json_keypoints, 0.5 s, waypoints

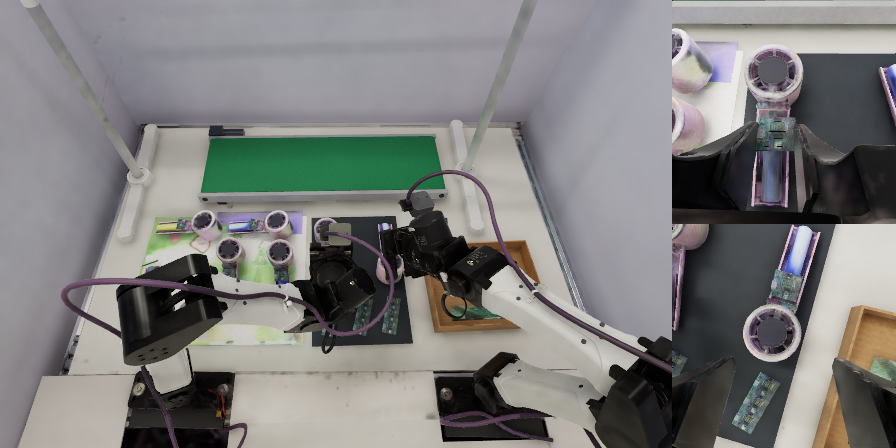R 254 -144 114, 64 23 -73, 29 -95 -5, 79. L 281 17 80, 96 5 -29, 5 -100 -2, 27. Camera -113 9 851, 52 0 -86, 2 -100 2
{"right": {"points": [177.3, -171.6, 201.3, 239.8, -96.4, 116.0, 268.8, -190.6, 111.3]}, "left": {"points": [166.6, 10.5, 114.7, 282.5, -6.8, 79.8, 280.1, 40.5, 80.6]}}

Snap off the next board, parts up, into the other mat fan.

{"right": {"points": [163.0, -177.7, 173.4, 231.5, -90.2, 106.1, 269.9, -181.6, 99.7]}, "left": {"points": [166.8, 10.1, 115.2, 282.2, 6.4, 81.1, 281.2, 26.3, 81.4]}}
